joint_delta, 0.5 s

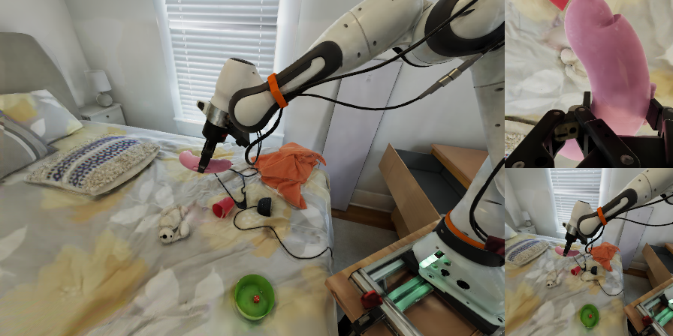R joints 24 34 24 -98 -7 150 -19, 518 560 290, 14 36 -92, -92 40 2, 58. Camera -63 657 667, 75 -36 -56, -42 -91 3

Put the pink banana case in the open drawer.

R498469492458498513516460
